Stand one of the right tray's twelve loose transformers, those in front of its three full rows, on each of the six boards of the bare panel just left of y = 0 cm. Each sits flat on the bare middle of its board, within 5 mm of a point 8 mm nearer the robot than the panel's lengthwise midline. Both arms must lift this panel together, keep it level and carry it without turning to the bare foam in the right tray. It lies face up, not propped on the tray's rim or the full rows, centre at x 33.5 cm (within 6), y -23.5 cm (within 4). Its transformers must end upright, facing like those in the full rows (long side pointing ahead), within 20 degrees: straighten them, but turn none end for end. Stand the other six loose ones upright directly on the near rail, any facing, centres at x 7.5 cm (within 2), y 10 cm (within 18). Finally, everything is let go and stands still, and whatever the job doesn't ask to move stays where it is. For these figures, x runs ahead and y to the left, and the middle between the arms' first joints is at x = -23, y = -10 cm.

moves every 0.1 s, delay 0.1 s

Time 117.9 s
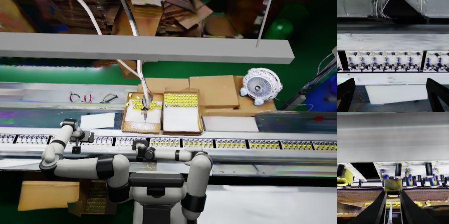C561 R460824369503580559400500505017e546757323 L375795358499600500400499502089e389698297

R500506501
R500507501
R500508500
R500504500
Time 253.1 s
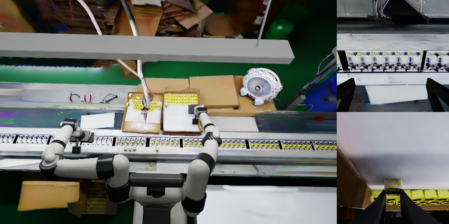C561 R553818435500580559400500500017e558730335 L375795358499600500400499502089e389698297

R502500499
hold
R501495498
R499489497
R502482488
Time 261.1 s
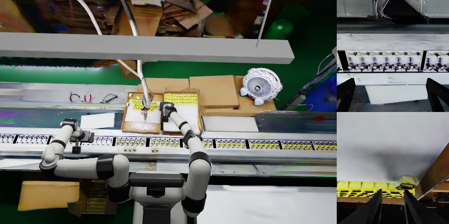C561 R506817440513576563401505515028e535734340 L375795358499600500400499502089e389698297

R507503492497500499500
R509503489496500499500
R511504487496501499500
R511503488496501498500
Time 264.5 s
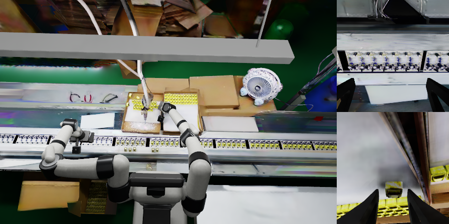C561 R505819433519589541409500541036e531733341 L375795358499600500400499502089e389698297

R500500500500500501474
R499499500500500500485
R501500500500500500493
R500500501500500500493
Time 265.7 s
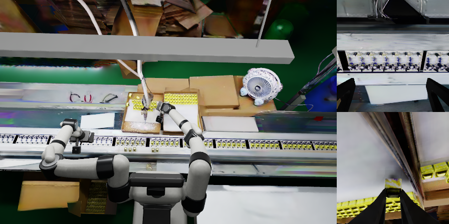C561 R501814429517590541409499540018e539733340 L375795358499600500400499502089e389698297

R497486457500493500490
R507492449500486499490
R516495448500481498490
R514496447500480498490
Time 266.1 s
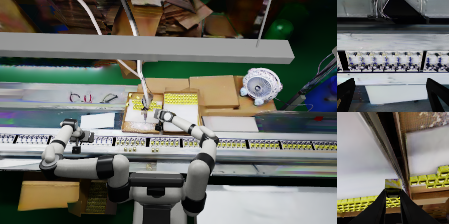C561 R497809411510589544403499524017e557730335 L375795358499600500400499502089e389698297

R507496446500480499490
R488500446501487500490
R475503447501495499490
R463508449
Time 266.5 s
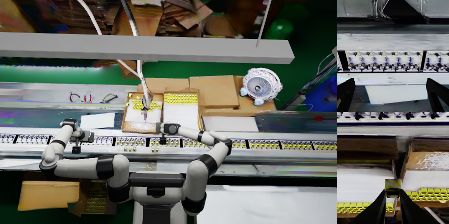C561 R496809388501589545400500502017e569726328 L375795358499600500400499502089e389698297

R456513448
R455515450e481535498
R455515450e478537496
R466520460
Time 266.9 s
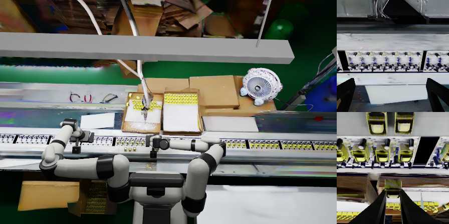C561 R480814368501589545400501502017e564736327 L375795358499600500400499502089e389698297

R476524469
R491524486
R497522493
R498515498
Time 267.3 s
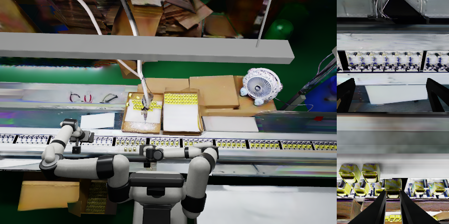C561 R472823357501590544400500501017e558746325 L375795358499600500400499502089e389698297

R497511499
R497505500
R499502501
R498499501
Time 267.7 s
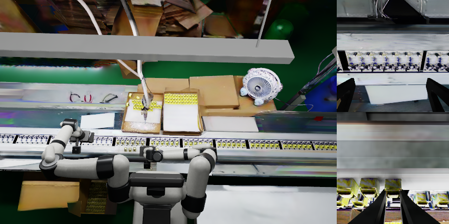C561 R472827356501590544400500502017e556748325 L375795358499600500400499502089e389698297

hold
hold
hold
hold
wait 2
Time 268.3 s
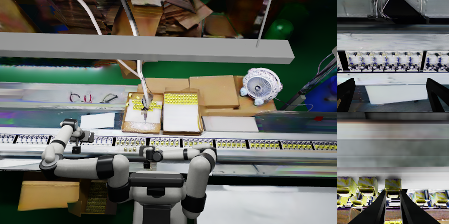C561 R471827357501589545400500502017e556748325 L375795358499600500400499502089e389698297

hold
R501500500500500500514 L500500500500500500460
R500500500500500500512 L500500500500500500460
R500500500500500500510 L500500500500500500460
L500500500500500500463
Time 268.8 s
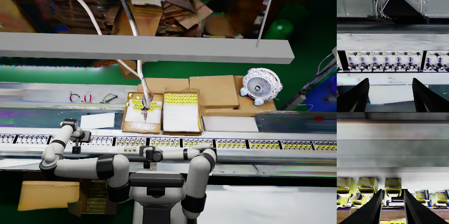C561 R471827357501589545400500502027e556748325 L375795358499600500400499502046e389698297

L500500500500500500479
L500500500500500500494
hold
hold
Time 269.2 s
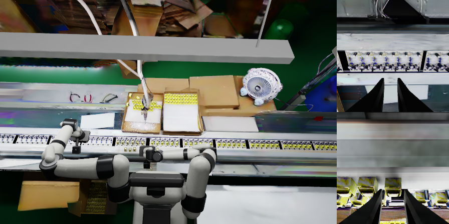C561 R471827357501589545400500502028e556748325 L375795358499600500400499502016e389698296

hold
R500497500 L505503500501500500500
R500494500 L510506500502500500500
R501489501 L523513500505501499500
R501484501 L531517500508500500500
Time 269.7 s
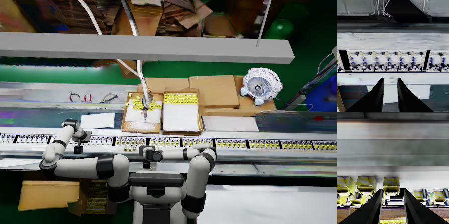C561 R470826356500589545400499501028e556748325 L378797358499600503400499502017e389698296

R497482502498500500500 L543523498511500500500
R491482502496501499500 L549527498513500500500
R477486502494500499500 L553530497512500500500
R465491500493499500500 L553530497512500500500
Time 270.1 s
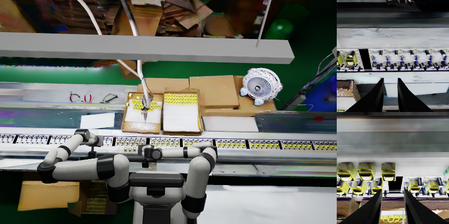C561 R468820356501591542400500502028e555746326 L396807359500598520400499502017e389697292

R469501500494499500500 L547527499511500499500
R480511500495500500500 L540526499509500499500
R491514502496500500500 L523525504505500500500
R497513505e492499503 L513524505
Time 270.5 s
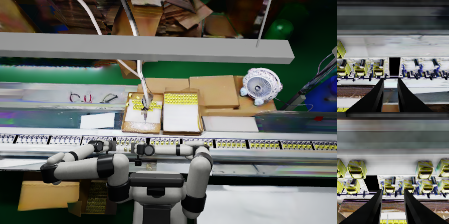C561 R458821358501593536400500502028e547749329 L412818358500594533400499502017e388703293

R498509505e495496504 L503518508
R499506505 L498513509
R499502502 L499506506
L500503502
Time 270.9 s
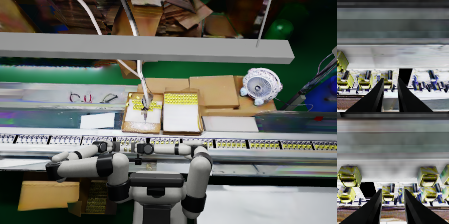C561 R458825360500594535400499502028e545749329 L415824360501594534400500502017e389709296

hold
hold
R500503502500499500490 L500504502
R501506505500499500490 L500507503
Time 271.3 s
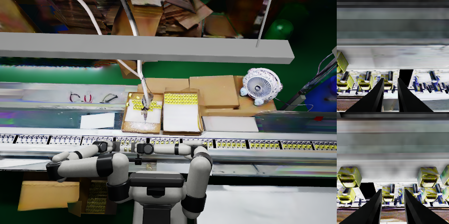C561 R458825360500594535400499502026e544749329 L415825360501594534400500502017e389710297

R502508506500500500494 L501509505
R501508506 L500509507
R499507506 L500508508
R499507506 L500508506
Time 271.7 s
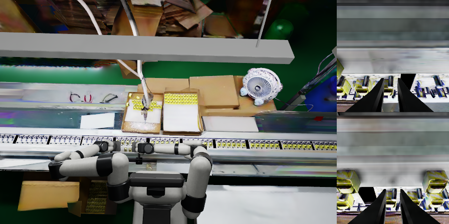C561 R459828362500594535400499502017e544749329 L415828362500594534400500502017e389712298

R499504504 L501505503
R499501502 L500502501
R498499502
R499499502
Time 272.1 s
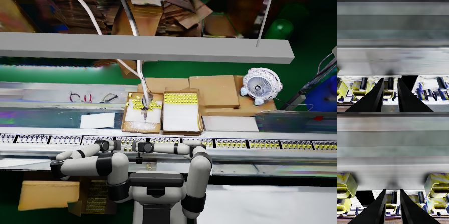C561 R459830362500594534400499502017e543749329 L415829364500594534400500502017e389714299

hold
hold
hold
hold
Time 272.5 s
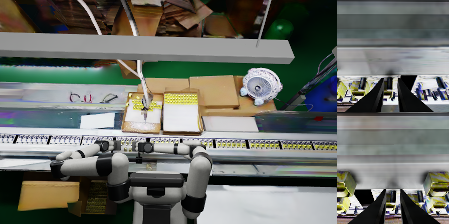C561 R458829363500594534400499502017e543749329 L415829364500594534400499502017e389714299

R500500500500500499483 L501500500501500500483
R500500500500500499483 L501500500501500500483
R500500500500500500495 L501500499500500500494
R500500500500500500495 L500500499500500500495
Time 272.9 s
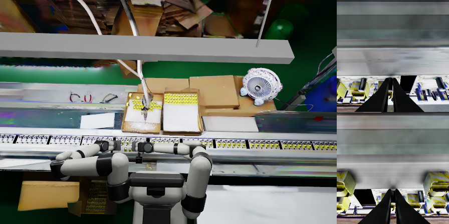C561 R458829363500594535400499502006e543749329 L415829364500594534400499502006e389714299

R501500500500500500495 L500500499500500500495
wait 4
R500496500 L500497500
R500493500 L500494500
R499487499 L501487500
R499482500 L501483499
R504478501 L506478501
R510476503 L511476503
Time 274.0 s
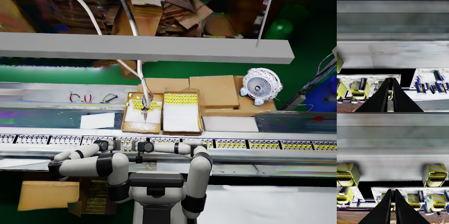C561 R459825363500594535400500501006e545748330 L415825363500594534400500502005e389711298

R520474504 L521474504
R528473505 L528473505
R535476508 L536477508
R540481512 L538480511
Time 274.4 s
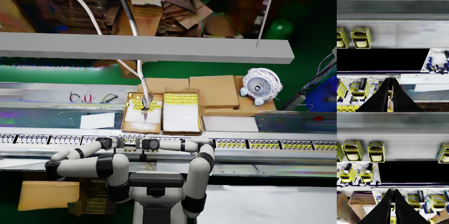C561 R468816364500594535400500501006e554741330 L424816364500594534400499501005e389707297

R543486513 L542486513
R544488513 L544488514
R545490515 L545490515
R545490516 L545490516
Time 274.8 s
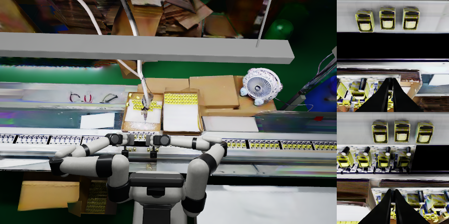C561 R484811368500594534400500501006e567732327 L441811368500594534400499501005e391710303

R545491518 L545492518
R545493519 L545494519
R544494521 L546495520
R543496522 L545496521
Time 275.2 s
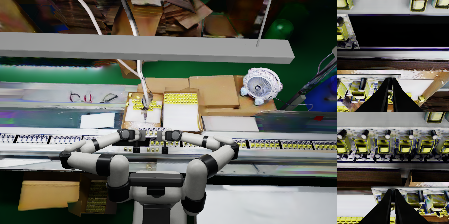C561 R502809374500594534400500501006e576723322 L458809374500594534400499501005e396718311

R542497522 L545497521
R542496522 L546497521
R542496522 L546497522
R542496524 L545496523
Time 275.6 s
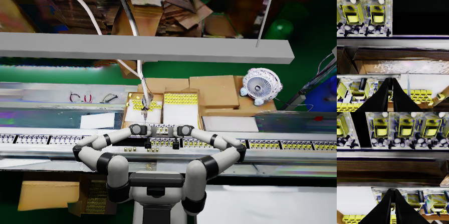C561 R519809381500594534400500501006e581718319 L476809382500594534400499501005e405726321

R539497527 L542497526
R536497530 L540497529
R531497534 L536498534
R529498537 L532498536
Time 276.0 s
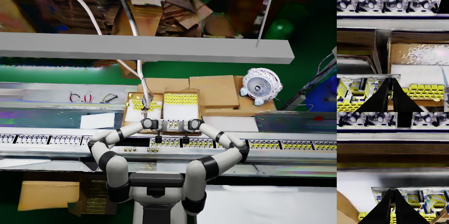C561 R535810391500594533400500501006e582715318 L492809392500594534400500501005e419733331

R523499540 L528499538
R520501540 L525500538
R512505536 L518504535
R506508534 L512507532
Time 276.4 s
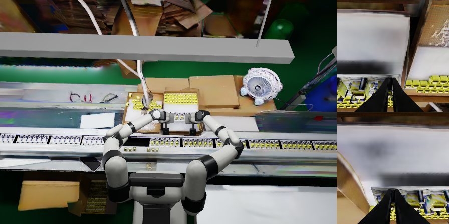C561 R546811406500594534400500501006e577718324 L502810407501594534400500501005e435735338

R501510525 L506510523
R498511517 L504510515
R496510510 L503509508
R497509507 L501509505
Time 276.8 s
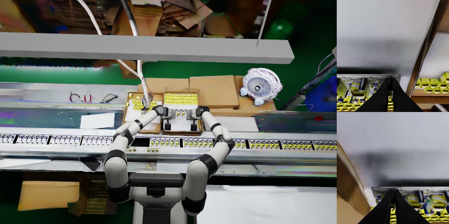C561 R548815415500594534400500502006e570723330 L504814416500594535400500501005e447734341

R497505503 L501504502
R498501501
R498499501 L501498500
R498498502 L501498501
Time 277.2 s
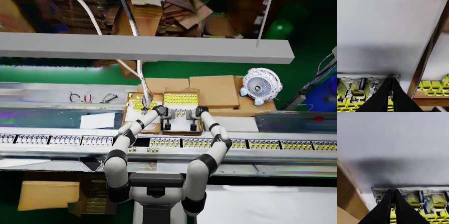C561 R548817416500594534400500502006e568725331 L504816416500594535400499501005e449735341

R498498502 L501498501
R498498502
R499498502
R499498502
R499498501
R499498501
hold
R500502501 L501502499
R500504501 L501505499
R498506500 L500506500
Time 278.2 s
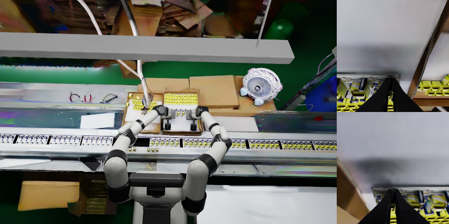C561 R548817416500594534400500502006e568725331 L504817417500594535400499502005e449735341

R498507499 L500506500
R498506499 L500505500
R498504500 L500503500
R499502500
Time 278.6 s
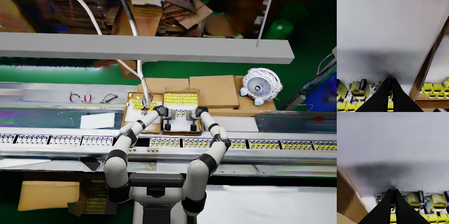C561 R548819416501594534400500501006e567726331 L505818417500594535400499502005e451735341

R498502500
R499502500
R499502500
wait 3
R499500500500500500514 L500500500500500500514
R499500500500500500513 L499500500500500500513
R500500500500500500511 L500500500500500500510
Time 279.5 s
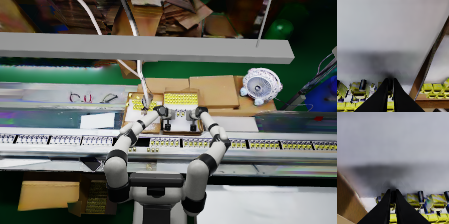C561 R548819416500594534400500502011e567726331 L504818417500594535400499502012e451735341

R503501498
R503501498
R502501498
hold
R501497498 L499496498
R502494496 L499493497
R502487493 L498486495
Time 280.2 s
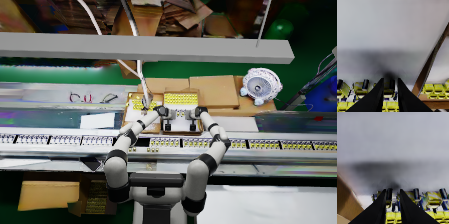C561 R547818416499594535400499501017e568726331 L505818416501594534400500503017e450735341

R502481491 L496482493
R503473489 L496473491
R506468486 L495469489
R507474488 L494475491
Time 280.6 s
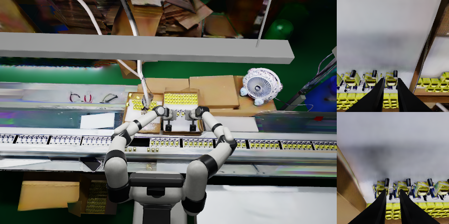C561 R545810412499594534400498500017e573720328 L506810411501594534400500503017e443734340

R507482493 L493483495
R504493496 L494493498
R502499497 L496497500
R502501498 L497499501
